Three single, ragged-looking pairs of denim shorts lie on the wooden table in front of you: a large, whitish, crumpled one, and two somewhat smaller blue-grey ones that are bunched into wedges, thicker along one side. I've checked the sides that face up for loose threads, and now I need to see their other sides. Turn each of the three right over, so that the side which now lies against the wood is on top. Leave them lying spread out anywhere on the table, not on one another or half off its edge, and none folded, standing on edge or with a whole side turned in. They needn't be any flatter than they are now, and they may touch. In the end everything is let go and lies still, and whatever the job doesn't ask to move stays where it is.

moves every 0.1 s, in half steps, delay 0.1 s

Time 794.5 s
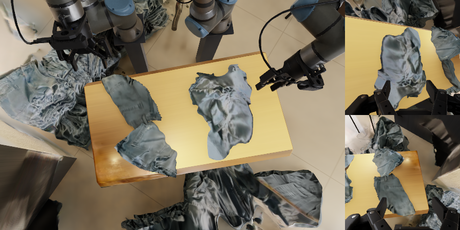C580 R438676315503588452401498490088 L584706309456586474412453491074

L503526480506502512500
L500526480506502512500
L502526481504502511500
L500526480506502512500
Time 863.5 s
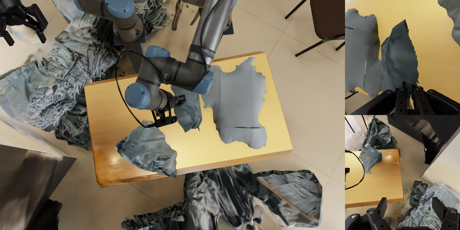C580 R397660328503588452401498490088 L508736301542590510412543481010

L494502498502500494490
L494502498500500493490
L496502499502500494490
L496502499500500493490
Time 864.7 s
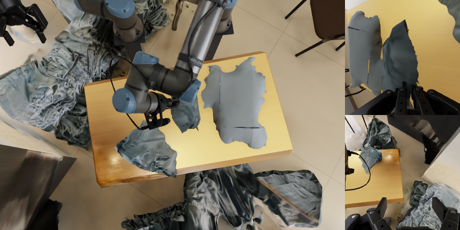C580 R397660328503588452401498490088 L505737301552585512417553482010

hold
hold
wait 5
L488502499502502497490
L477504497502502494490
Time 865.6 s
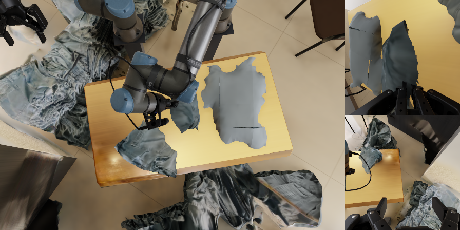C580 R397660328503588452401498490088 L505738301553584512418554482010

L472506496502502494490
L475508496500502493490
L478508496502502494490
L477508497500502493490
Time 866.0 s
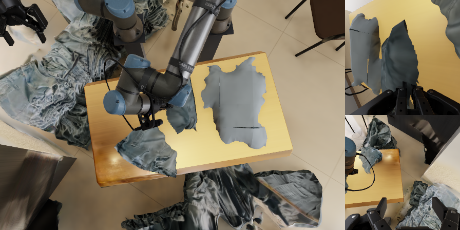C580 R397660328503588452401498490088 L500739300556582512420558484010

L481506498
L484506498500502493490
L487506497503502492490
L487508497502502491490
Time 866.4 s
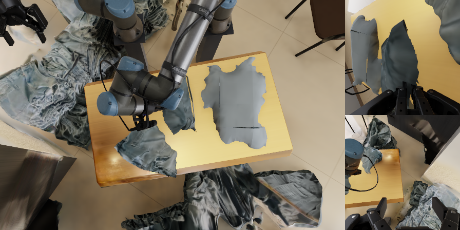C580 R397660328503588452401498490088 L497740300560579512422561485010

L488508499502500494490
L488506499499500494490
L491506498501500496490
L493504500
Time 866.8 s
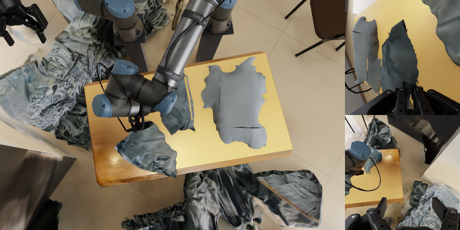C580 R397660328503588452401498490088 L494741300563577512425564486010

L494504498501500496490
L493504500
L494504498502500494490
L496504499
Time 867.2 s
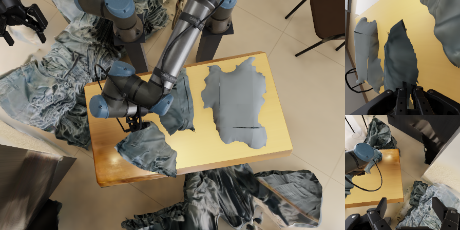C580 R397660328503588452401498490088 L493742299565575513426566486010

L496504499501500496490
L496504499
L496504499501502496490
L496502499
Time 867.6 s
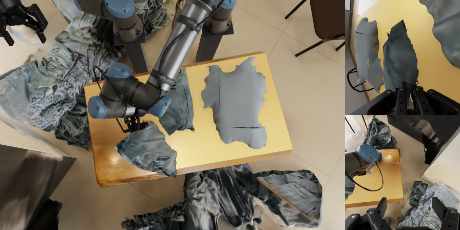C580 R397660328503588452401498490088 L493743299566574513428568486010

L496502499
L496502499500500497490
L496504499
L496504499
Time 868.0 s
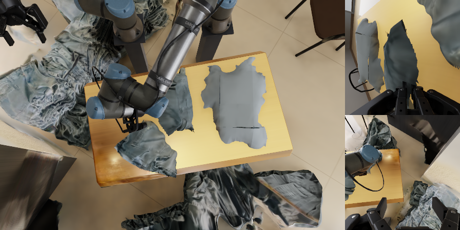C580 R397660328503588452401498490088 L492743299568572513429569487010

L496502499500500497490
L496502499
L497502500501500496490
hold
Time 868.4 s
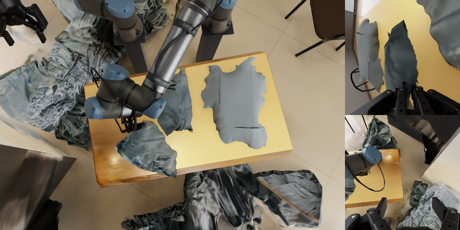C580 R397660328503588452401498490088 L491744299569571513430570487010

hold
hold
hold
L501510498502498494490
L500520500503496490490
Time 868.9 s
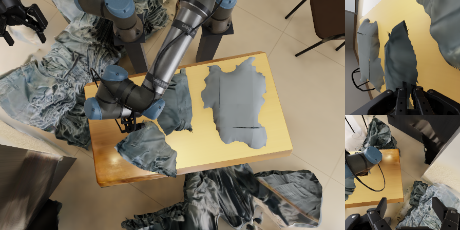C580 R397660328503588452401498490088 L491744299570570513431571488010

L500528500504494485490
L499528502503494487490
L498516499500496493514
L497506500500500497514
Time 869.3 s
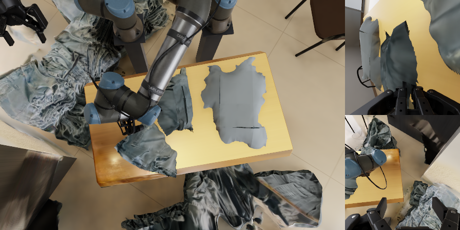C580 R397660328503588452401498490088 L491748299574565517437576487010

L493494500500500500525
L488490499500500500517
L474476495500500500515
L463470492500500500505
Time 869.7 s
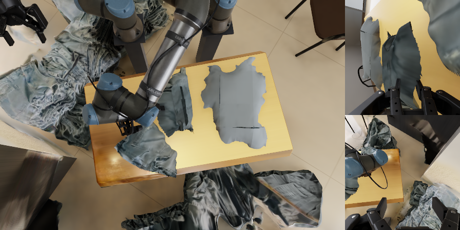C580 R397660328503588452401498490088 L489747299575564517437577486035

L456440491498500516510
L459420494494500531506
L491404505491502544512
L525404514491504544506
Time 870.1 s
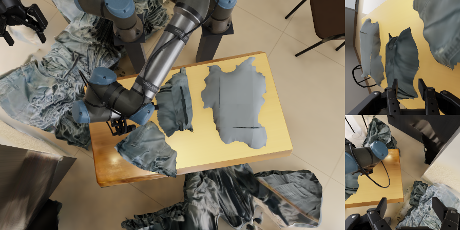C580 R397660328503588452401498490088 L482737297567573515429569485045

L553408523491504544512
L556406523491504544506
L559408522491502544512
L559408522491504544506
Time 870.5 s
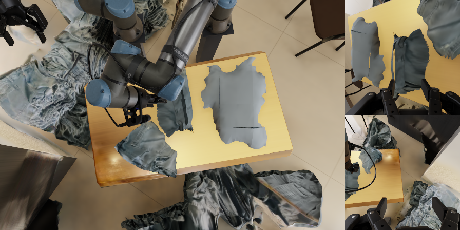C580 R397660328503588452401498490088 L490720301545589509413546484058

L559410522491504544512
L557408524491504544506
L537442514495502529506
L515474507497500513500
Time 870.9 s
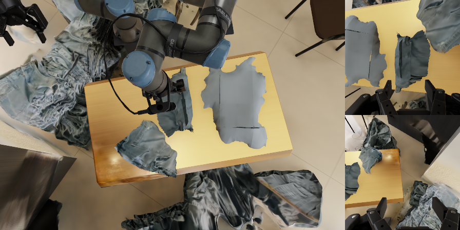C580 R397660328503588452401498490088 L500704305520598504403520484070

hold
hold
hold
R505504491503498500500 L512498504
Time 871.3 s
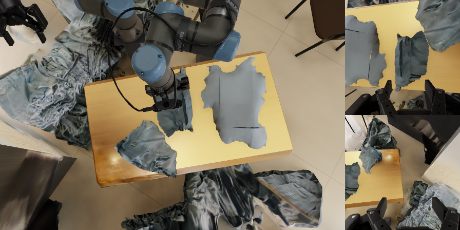C580 R397660328503588452401498490088 L501702305517599503403517484070

R509508482 L524494506500500503500
R514512473506496499500 L532490507499502504500
R515512471504496501500 L532490507500502507500
R515512471507496500500 L531490506498500506500
R514510473506496502500 L532490507500500507500
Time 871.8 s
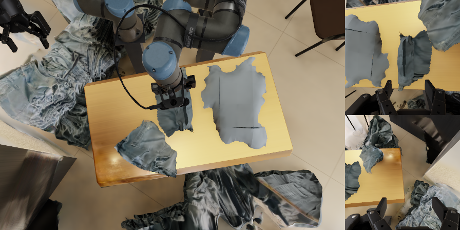C580 R399662323505589455401499488088 L506701306514599503402514485070

R514510473507496500500 L531490506
R511510476 L528492506499500504500
R513510477506498499500 L528492506499500504506
R512510474504498501500 L529492508498500506506
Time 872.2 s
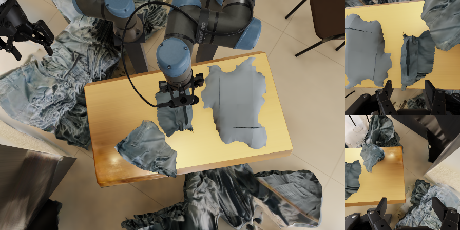C580 R401664319505591459401499485088 L512700307511599502402511484070

R515512471507496500500 L531490506498500506506
R514512473504496501500 L531490506499500504500
R514512473506496499500 L531490506501500506500
R514512473504496501500 L532490507501500506500
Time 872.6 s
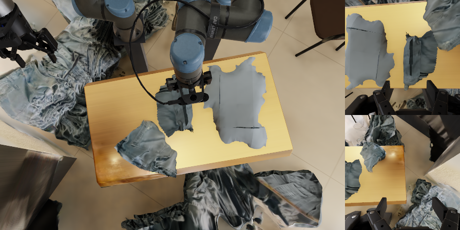C580 R404666314506592462401499483088 L517698308508600502401508485076

R515512471507496500500 L531490509500500507500
R513510477 L527492508
R513510477506498499500 L527492508499500504500
R511510476504496501500 L529492508499500504500
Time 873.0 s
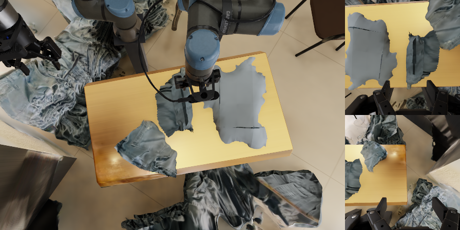C580 R406668310506593465402500481088 L522697309505600501401505485076

R515512471507496500500 L534490508
R515512471504496501500 L531492509498500506500
R515512471506496499500 L531492509498500506500
R514512473504496501500 L531490509500500507500
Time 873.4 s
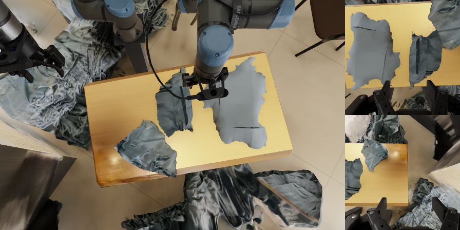C580 R408671304507595469402500479088 L528695311501600500401501485076

R514510473507496500500 L532490507
R513510477 L525492507501500506500
R511510476506498499500 L526490505499500504506
R514512475504496501500 L528492506498500506506
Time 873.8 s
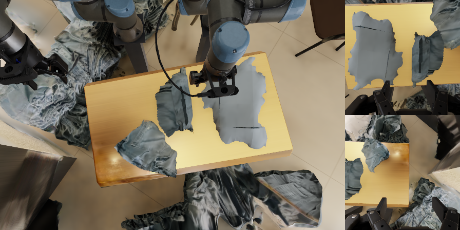C580 R410672300507596472403501477088 L533694312498600500401499485076

R515512471507496500500 L532490507499500504505
R515510471504496501500 L531490509498500506500
R514510473506496499500 L531490509501500506500
R514512473504496501500 L531490509498500506500
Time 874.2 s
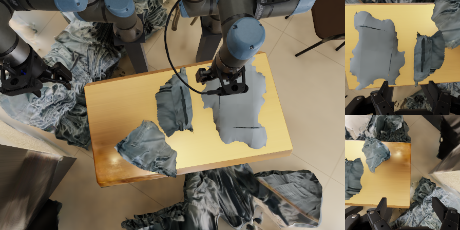C580 R413674296508597475403501475088 L538692313495600500401495485082

R515512471507496500500 L532492507501500506500
R514510475504496501500 L526490505
R513510477506496499500 L526492505499500504500
R513510477504496501500 L528490506498500506500
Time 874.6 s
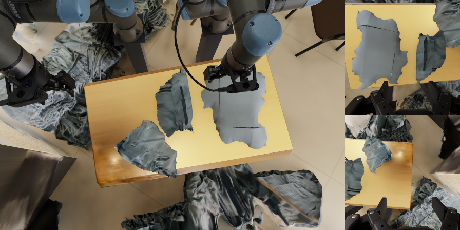C580 R415676291508597479404502473088 L543691314492600500401492485082

R515512471507496500500 L531490509498500506500
R516512472504496501500 L531490509501500506500
R515512471506496499500 L529490508499500504500
R515512474506496499500 L532490507498500506500
